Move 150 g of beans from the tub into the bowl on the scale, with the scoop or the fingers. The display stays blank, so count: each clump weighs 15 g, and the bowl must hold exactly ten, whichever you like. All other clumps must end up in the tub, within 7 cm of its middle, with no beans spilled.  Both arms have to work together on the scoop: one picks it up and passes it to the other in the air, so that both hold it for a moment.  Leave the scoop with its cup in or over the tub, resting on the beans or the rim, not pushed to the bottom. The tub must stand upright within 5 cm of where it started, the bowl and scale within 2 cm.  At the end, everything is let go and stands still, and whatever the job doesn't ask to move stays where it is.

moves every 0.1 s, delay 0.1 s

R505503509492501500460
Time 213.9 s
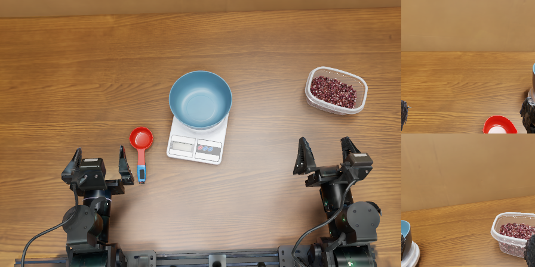C570 R570675312492499600599515508093 L446681309495510599600501505094

R510507518484502501460
R513504524479502501460
R512492525482501501474
R511487526483500501486
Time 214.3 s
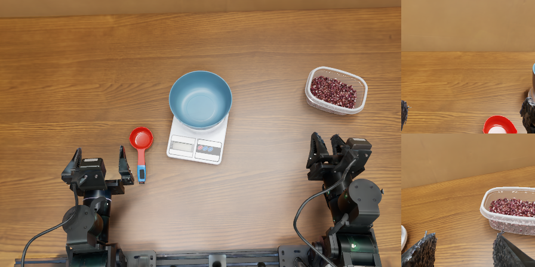C570 R574683317496524597599516500036 L446681309495511599600501505094

R511491527482500501500
R511493528482501501500
R512493528482501500500
R513494529482502500500
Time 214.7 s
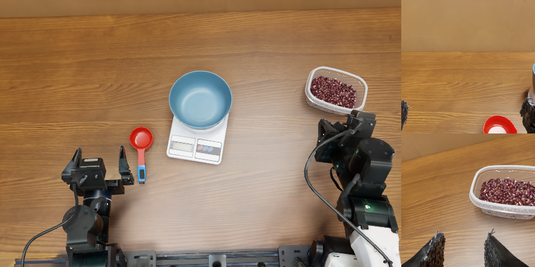C570 R578686325497551586598518493028 L446681309495511599600501505094

R515492530483502500500
R515493531483503500500
R516495531483503499500
R517497532483503499500
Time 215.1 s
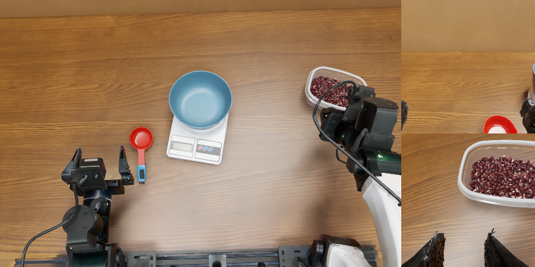C570 R581689333496573568598517487028 L446681309495511599600501505094

R518498532482504498500
R518500532482504498500
R518501532482504497500
R518503532482504497500
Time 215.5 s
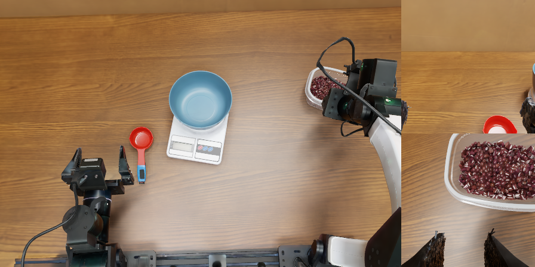C570 R584693341496589545597514481028 L446681309495511599600501505094

R518506532482504497500
R514501524490503498500
R512502522491503498500
R511501519490504498500
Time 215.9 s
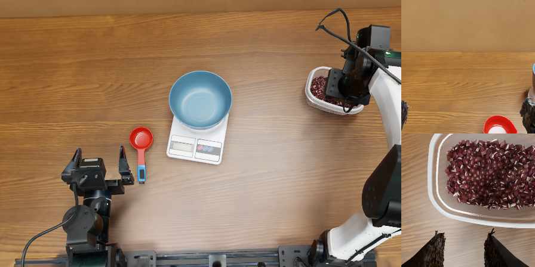C570 R587697349497597524597509477028 L446682309495511599600501505094

R512504523490504498500
R510504516493503498500
R508502513495503498500
R507500512495503498500
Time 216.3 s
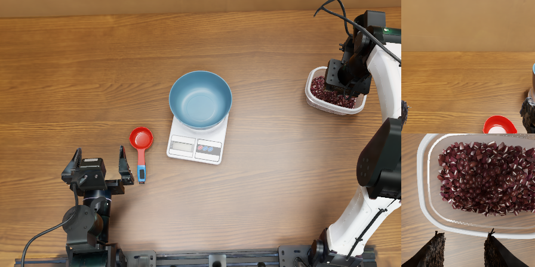C570 R589700353497599511597506475028 L446682309495511599600501505094

R507501513495503498500
R507504512495503498500
R506504511495503498500
R506503511495503498500
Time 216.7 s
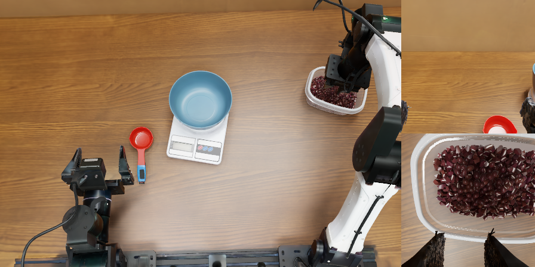C570 R590701355497600503596504473028 L446682309495511599600501505094

R505503511496502497500
R505502509498502497500
R504500506
R504498504
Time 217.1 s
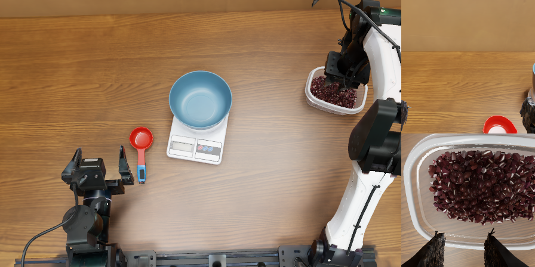C570 R591702357498600498596502472028 L446682309495511599600501505094

R504498504
R504498503
R503498503
R503499502
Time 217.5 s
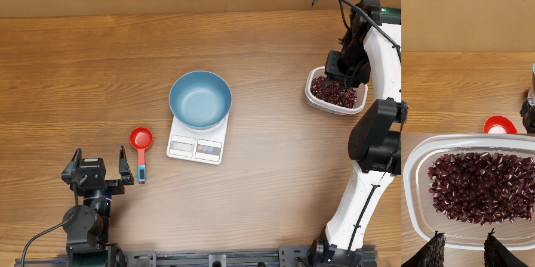C570 R591702358498600499596501471028 L446682309495511599600501505094

R502500501
hold
hold
hold
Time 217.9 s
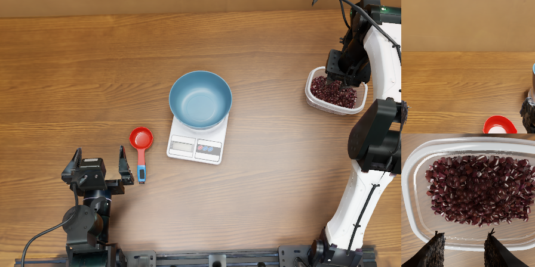C570 R592702358500600499596500470028 L446682309495511599600501505094

hold
R499510498498501501500
R499519495496502502500
R498528492494503503500
R497535490492503503500
R496537491493502503500
R496536492496502503500
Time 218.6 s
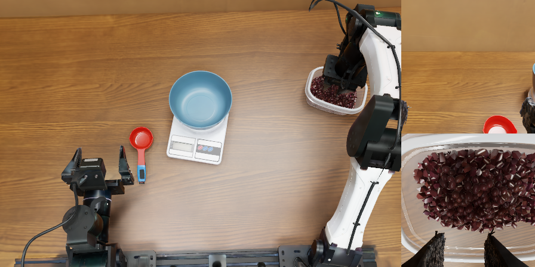C570 R591709357499600493595499469028 L446682309495511599600501505094

R496530492497501503500
R496525492498501503500
R499523496500501502500
R501524498501501501500
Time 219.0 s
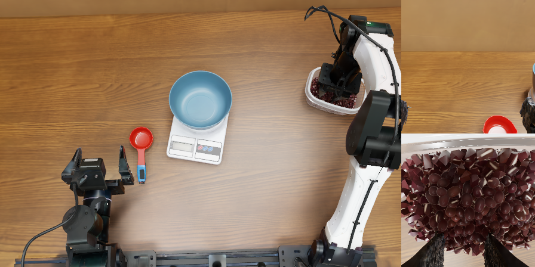C570 R591717356499600492595499468028 L446682309495511599600501505094

R504523498
R506523496500501501500
R508523496500500501500
R510523494500500501500
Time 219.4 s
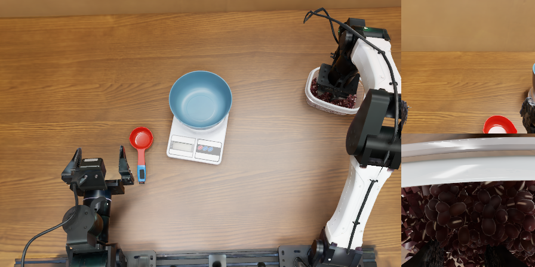C570 R592721359499600498595500467028 L446682309495511599600501505094

R511522493499500501500
R511521491499500501500
R512520492499500500500
R513519493500500500500
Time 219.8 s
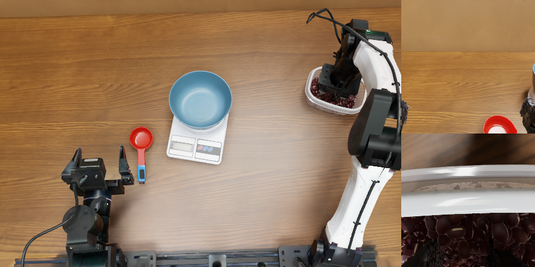C570 R594722361500600501594501467028 L446682309495511599600501505094

R513518495
R514516496500500499500
R514514498501500499500
R514512500502500498500
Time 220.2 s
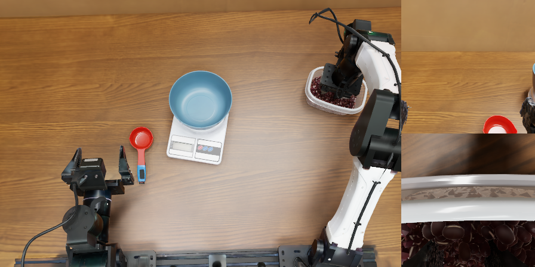C570 R595722361500600503594501467028 L446682309495511599600501505094

R513513499
R512513498
R512513497
R511513497
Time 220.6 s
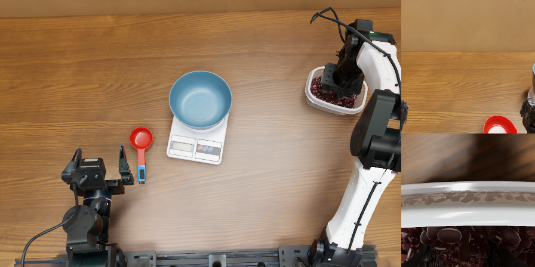C570 R596721362500600504594501467028 L446682309495511599600501505094

R511513497500500499494
R511513497500500499494
R511514497500500499488
R510514497500500499488
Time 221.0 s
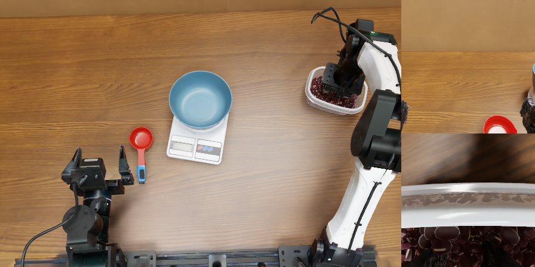C570 R597721362500600505594501467021 L446682309495511599600501505094

R509514497500499499489
R508514496499499499491
R508514496499499499494
R508514496499500499494
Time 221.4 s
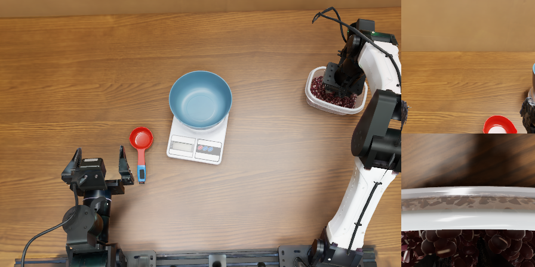C570 R597721362500600505594501467016 L446682309495511599600501505094

R507510495499500499504
R506506495
R506495495
R506484495
R506467495
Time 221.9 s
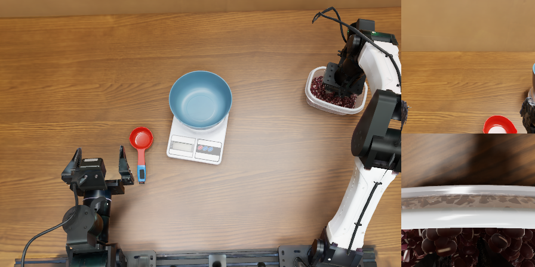C570 R597721362500600505594501467016 L446682309495511599600501505094

R506452498
R506442500505499498500
R505435502507499498500
R504436501507499498500
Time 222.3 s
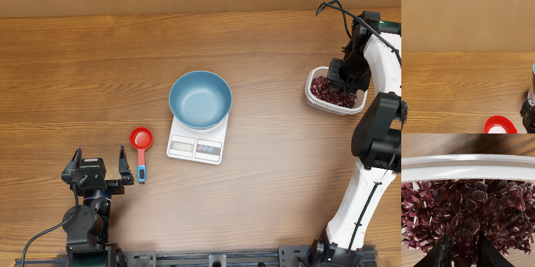C570 R597712359500600498594500467016 L446682309495511599600501505094

R504439503509499498500
R504454503509499498500
R504468502507499499500
R504477500505499499500
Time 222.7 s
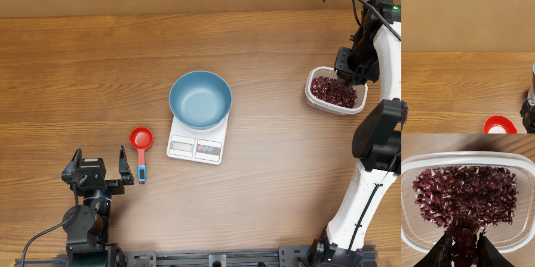C570 R597700359501600501594500467016 L446682309495511599600501505094

R504480500505499499500
R504482500505499499500
R504483500505499499500
R503484500505500499500
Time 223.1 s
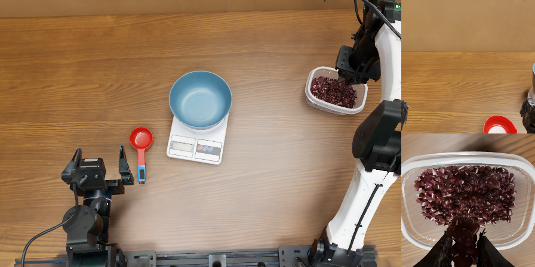C570 R597698359501600502594500467016 L446682309495511599600501505094

R501487499503500500500
R500495499
R500502499
R499504500
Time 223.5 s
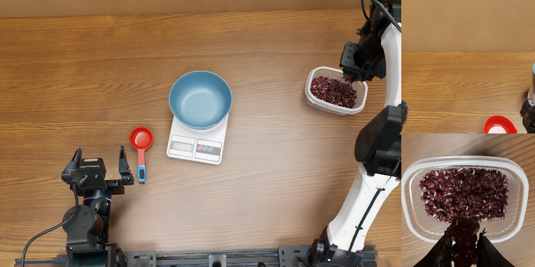C570 R598694359502600506594500467016 L446682309495511599600501505094

R499504500
R499504499
R499504500
R499503500
R499503500
R499503500
R499503500
R500503500
R488502500500497500490
R476500499501493500490
R466498497500491500490
R459491498503489500490
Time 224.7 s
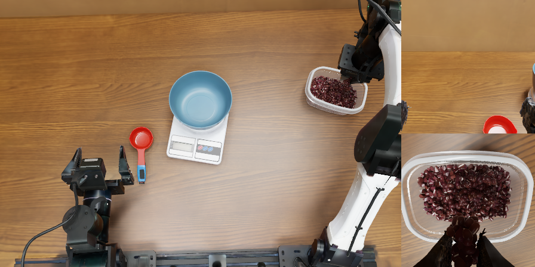C570 R596696358501600503595500469016 L446682309495511599600501505094

R458484500505488500490
R460482499506489500490
R461484499506489500490
R459487498505489500490
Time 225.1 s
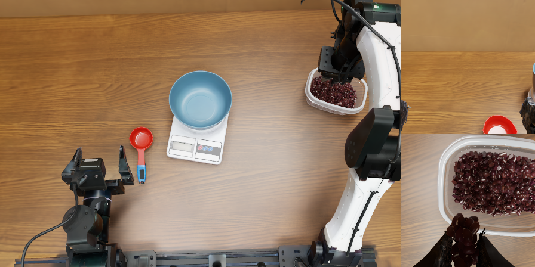C570 R584695358501600505598500480016 L446682309495511599600501505094

R459488498504489501490
R459488498505489501490
R460489498505489501490
R459488497505489501490
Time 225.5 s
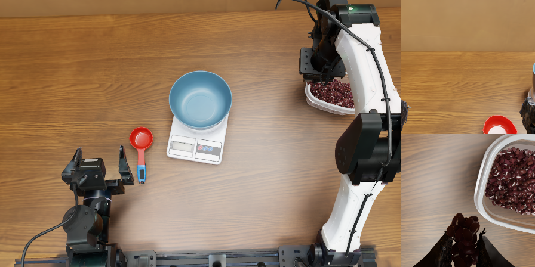C570 R571694357500600506600500491016 L446682309495511599600501505094

R456488497505488501490
R453489497505487501490
R452489497505487501490
R463489498505490501490
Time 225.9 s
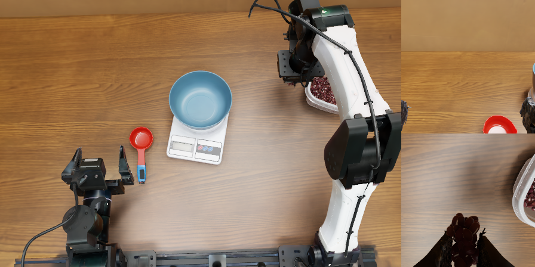C570 R558693357499600508600500503016 L446682309495511599600501505094

R464489499505490502490
R460489500506489502490
R454488501506488502490
R460488502506489502490
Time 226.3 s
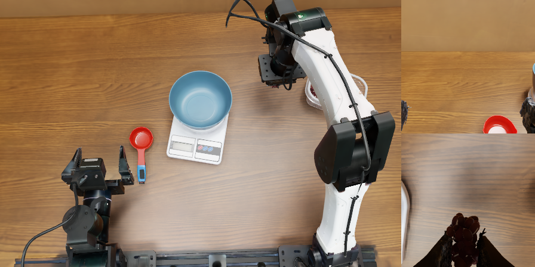C570 R547693355498600509599501514016 L446682309495511599600501505094

R460491503505489502490
R459496501504489501490
R454499501503488501490
R461504499501489500490
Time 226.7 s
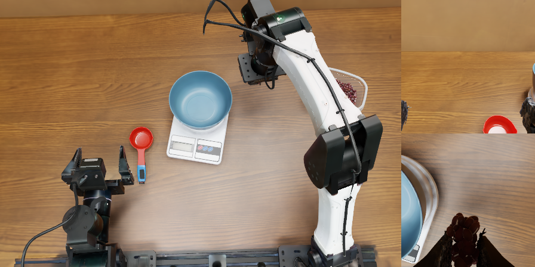C570 R536689356495599514597501523016 L446682309495511599600501505094

R461506499501489500490
R460505499502489500490
R455504499503488501490
R462504497502489500490
